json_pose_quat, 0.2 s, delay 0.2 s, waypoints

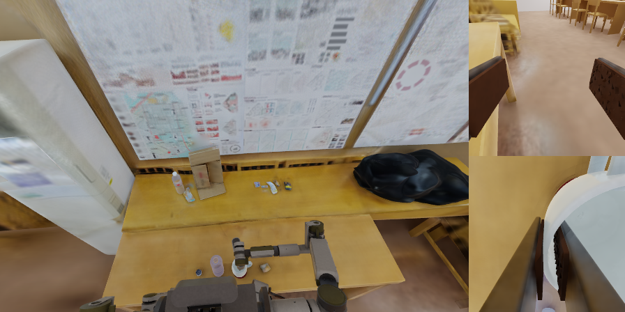R 325 -103 100, 8 1 -100, -98 -17 -8, 7. L 78 -307 112, -31 -92 -23, -95 32 0, 66. Camera -53 -69 1404, 69 -4 -72, -7 -100 -1
{"right": {"position": [0.325, -0.103, 0.100], "rotation": [0.029, -0.764, 0.644, -0.026], "gripper": 0.007}, "left": {"position": [0.078, -0.307, 0.112], "rotation": [0.503, 0.457, -0.639, 0.360], "gripper": 0.066}}

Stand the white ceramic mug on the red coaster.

{"right": {"position": [0.325, -0.103, 0.098], "rotation": [0.029, -0.765, 0.643, -0.025], "gripper": 0.029}, "left": {"position": [0.078, -0.307, 0.113], "rotation": [0.505, 0.456, -0.639, 0.359]}}
